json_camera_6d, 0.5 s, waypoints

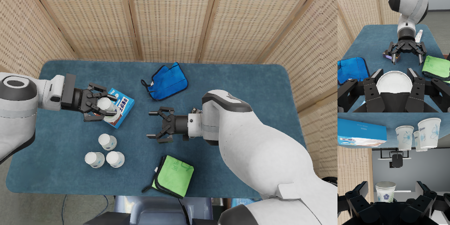R -78 48 731, -99 0 14, -5 92 -38, 85. L -200 -24 648, 85 15 50, 3 94 -34, 45. Camera 873, 2 -36 -93
{"right": {"position": [-0.078, 0.048, 0.731], "rotation": [0.134, 0.388, 0.912, -0.055, 0.922, -0.384], "gripper": 0.085}, "left": {"position": [-0.200, -0.024, 0.648], "rotation": [0.520, -0.306, -0.798, 0.032, 0.940, -0.340], "gripper": 0.045}}

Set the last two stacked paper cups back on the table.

{"right": {"position": [-0.101, 0.032, 0.734], "rotation": [0.297, 0.447, 0.844, -0.170, 0.895, -0.413], "gripper": 0.085}, "left": {"position": [-0.279, -0.046, 0.662], "rotation": [0.520, -0.310, -0.796, -0.001, 0.931, -0.364], "gripper": 0.045}}
